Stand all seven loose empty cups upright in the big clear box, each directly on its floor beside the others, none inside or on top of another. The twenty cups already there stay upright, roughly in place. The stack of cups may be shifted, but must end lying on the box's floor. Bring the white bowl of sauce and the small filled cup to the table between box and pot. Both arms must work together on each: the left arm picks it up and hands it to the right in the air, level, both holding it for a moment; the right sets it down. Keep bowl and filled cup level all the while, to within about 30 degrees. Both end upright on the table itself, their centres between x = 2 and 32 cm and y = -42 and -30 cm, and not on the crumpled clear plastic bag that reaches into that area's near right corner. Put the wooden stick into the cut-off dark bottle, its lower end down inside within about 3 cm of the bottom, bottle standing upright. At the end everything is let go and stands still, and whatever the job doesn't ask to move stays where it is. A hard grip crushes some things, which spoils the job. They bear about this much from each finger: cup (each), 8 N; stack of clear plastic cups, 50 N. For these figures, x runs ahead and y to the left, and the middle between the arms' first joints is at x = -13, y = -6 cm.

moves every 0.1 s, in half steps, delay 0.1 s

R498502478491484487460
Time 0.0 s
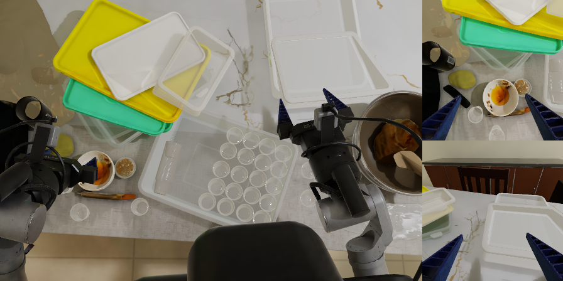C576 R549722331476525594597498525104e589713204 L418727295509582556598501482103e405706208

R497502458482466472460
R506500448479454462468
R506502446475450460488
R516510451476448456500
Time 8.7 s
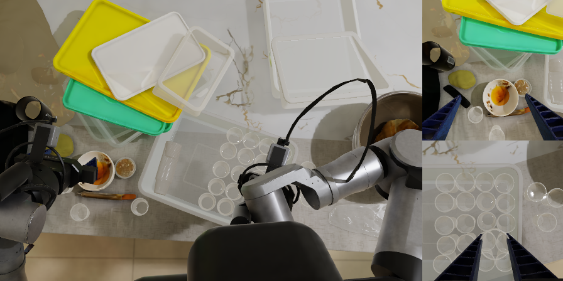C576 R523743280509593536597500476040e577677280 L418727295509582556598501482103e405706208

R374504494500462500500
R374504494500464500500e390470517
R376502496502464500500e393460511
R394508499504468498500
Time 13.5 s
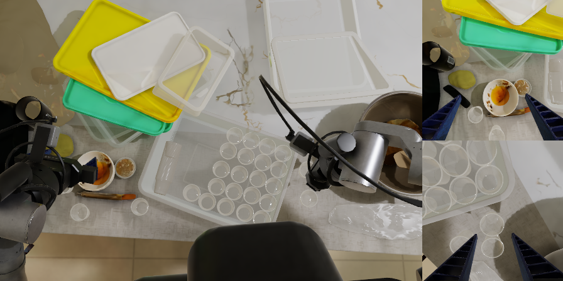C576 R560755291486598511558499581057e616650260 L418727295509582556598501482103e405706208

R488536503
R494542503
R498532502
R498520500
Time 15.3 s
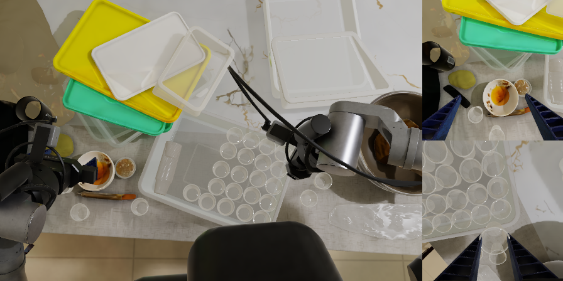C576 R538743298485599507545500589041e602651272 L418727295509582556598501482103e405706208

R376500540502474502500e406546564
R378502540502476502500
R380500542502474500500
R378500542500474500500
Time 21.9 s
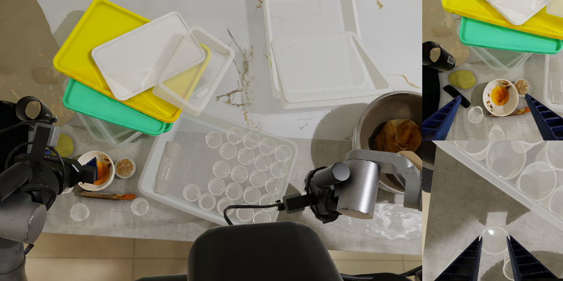C576 R558759272483598495475500597040e619655254 L418727295509582556598501482103e405706208

R477422508
R463400511
R422422522
R389454529
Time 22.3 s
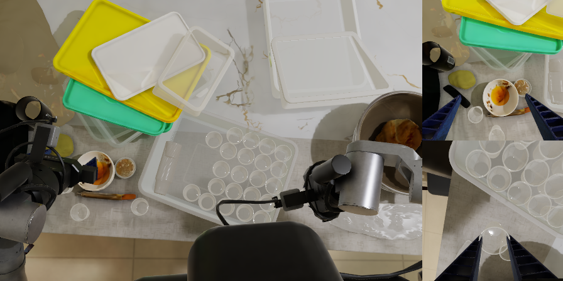C576 R550745274484599496476500597040e615654259 L418727295509582556598501482103e405706208

R369482527
R369498529e390568591
R369504527e381564576
R367502527
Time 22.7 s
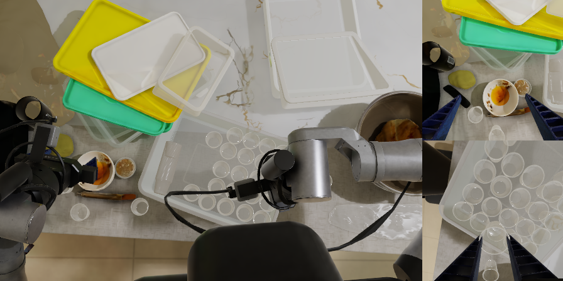C576 R520743279483598495475500597040e592664277 L418727295509582556598501482103e405706208

R369502531
R373506530
R390512525500498498500
R404518522
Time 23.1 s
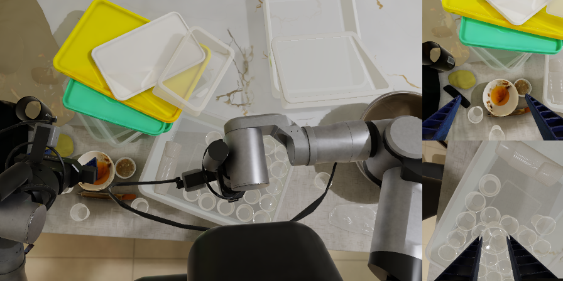C576 R495745284483598495474500596040e571670284 L418727295509582556598501482103e405706208

R445524515e440524499
R475528508e474524494
R494518501
R496506500
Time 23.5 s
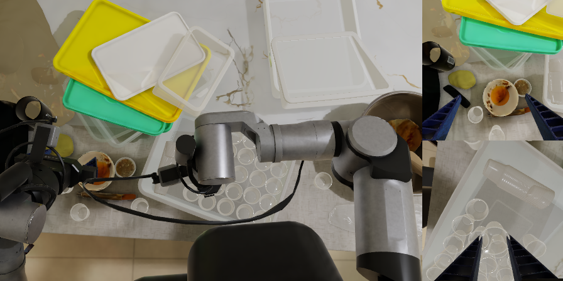C576 R490749286483598495474500597040e562673284 L418727295509582556598501482103e405706208

hold
hold
hold
R500520500
R500538500
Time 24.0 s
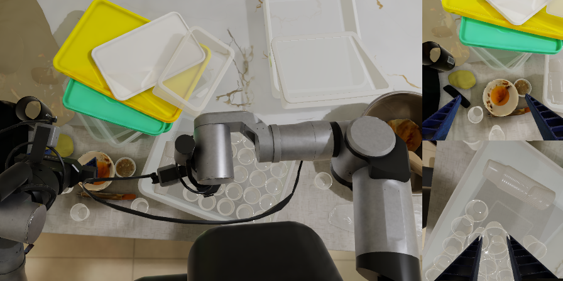C576 R489750286483598496474500596040e562674284 L418727295509582556598501482103e405706208

R502552498
R500556498
R502544498
R502530498
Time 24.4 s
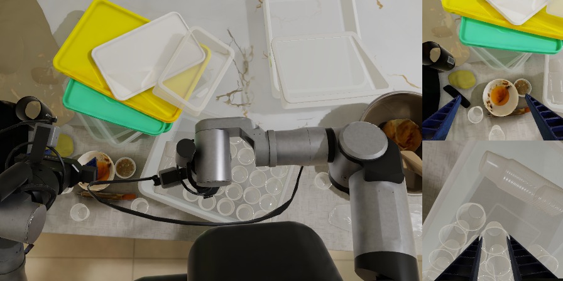C576 R489760286483598495474500596040e561678283 L418727295509582556598501482103e405706208

R500514500500500500510
R500504498500500500510
R500500500500500500507
hold
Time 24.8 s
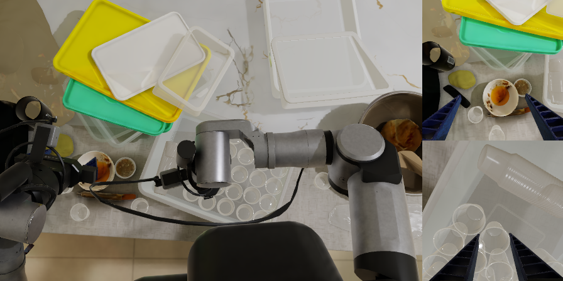C576 R489761286483598495474500596049e561679282 L418727295509582556598501482103e405706208

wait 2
R500478500
R500454500
R512418503502502500508
R526398502502504500508
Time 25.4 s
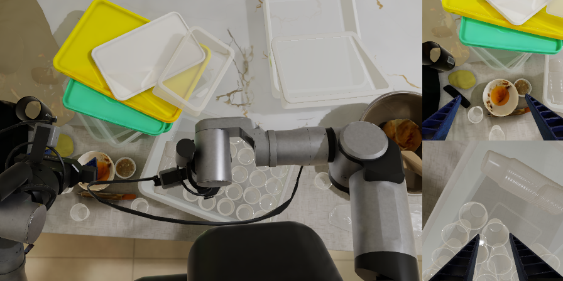C576 R491753285484599495475501597053e565675283 L418727295509582556598501482103e405706208

R570432502502508502505
R610474499502512502500
R633498493500516500500
R629498493500516500500e627500450
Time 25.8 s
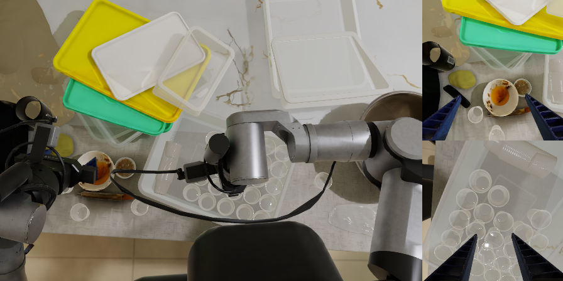C576 R514744286483599498485500599057e586669279 L418727295509582556598501482103e405706208

R631502493498516500500e624496436
R631502493498516502500
R629500493500516502500
R629500493500516500500
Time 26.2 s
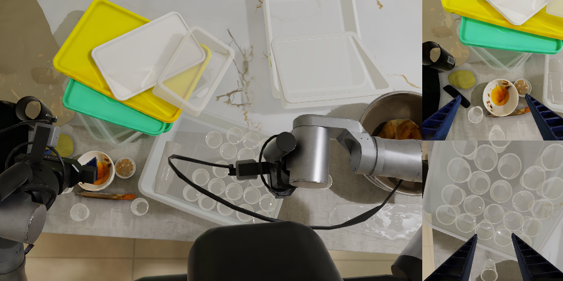C576 R541745285482598499496500600057e609662264 L418727295509582556598501482103e405706208

R631502493500518498500
R633504495500518500500
R611522495500514500500
R591540497500514498500
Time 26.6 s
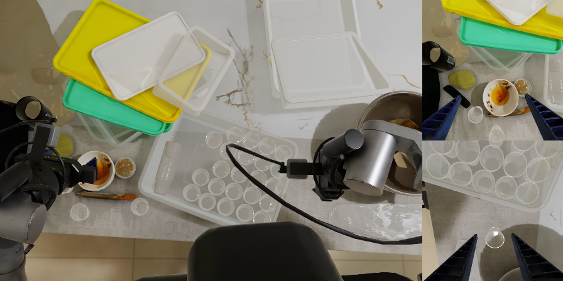C576 R564746285482598502506499600057e621653251 L418727295509582556598501482103e405706208

R548542496498508500500
R520538496
R500520498e500522498
R500506496e500514496
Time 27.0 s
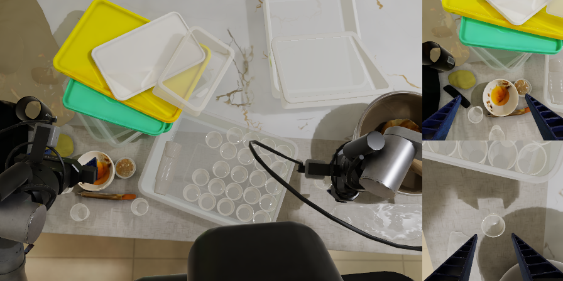C576 R570753284482598501510500600057e624652246 L418727295509582556598501482103e405706208

R500500502
hold
hold
R498512502
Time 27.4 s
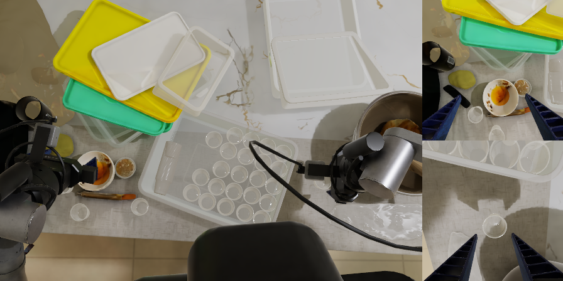C576 R570753284482598501510500600057e624654246 L418727295509582556598501482103e405706208

R496524502
R494536498
R492542497
R494532498
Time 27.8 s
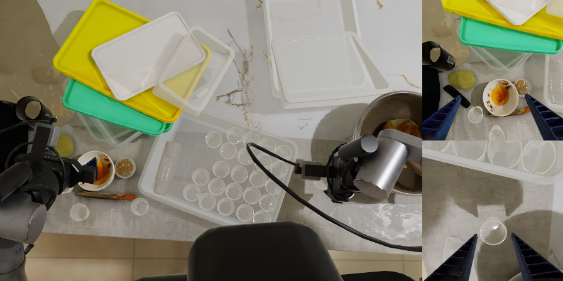C576 R568760284482598502509500600057e623658247 L418727295509582556598501482103e405706208

R498520498
R500510500500500500481
R500504498500500500481
R500502498500500500489
